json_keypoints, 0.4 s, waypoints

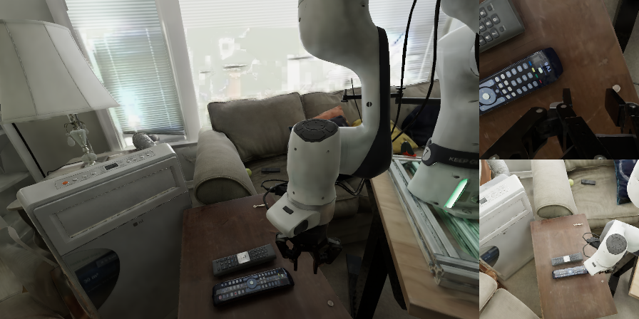R 302 251 92, -1 -2 -100, -98 -19 1, 36. Camera 289 581 529, 40 -81 -42, -91 -40 -8
{"arm": {"points": [302.4, 253.2, 211.7, 329.2, 256.2, 91.5, 274.1, 245.7, 92.0]}}

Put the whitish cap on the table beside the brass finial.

{"arm": {"points": [237.1, 261.8, 179.5, 259.4, 278.2, 59.5, 214.5, 245.6, 59.5]}}
